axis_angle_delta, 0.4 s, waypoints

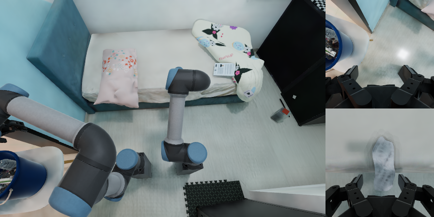R 700 -183 35, 18 1 -98, -2 -100 -1, 68. L 122 694 553, 12 7 -99, 50 -86 0, 85. Camera -149 -3 1231, 46 -3 -89, -8 -100 -1

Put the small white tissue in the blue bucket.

right position: -0.8 0.1 -0.1
left position: 0.0 0.0 0.0; rotation: -0.36 0.10 0.93 0.1; gripper: 8.5
